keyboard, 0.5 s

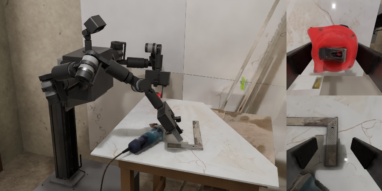R 173 725 1431, 56 83 -4, -7 0 -100, 66. L 84 739 2028, -7 98 -19, -96 -1 28, 69. Camera 806, 0 34 94, 100 0 0

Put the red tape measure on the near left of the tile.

R> d11 f17 w4 x1 L> f20 l1 x21
